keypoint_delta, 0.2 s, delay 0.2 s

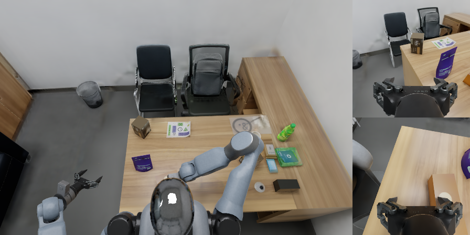R -54 1279 326, -38 92 -8, -26 -2 96, 103. L -478 1107 378, 28 60 75, 93 1 -36, 103. Camera 1349, 0 82 57, 100 1 0

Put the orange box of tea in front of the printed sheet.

R511478512500500500500500500
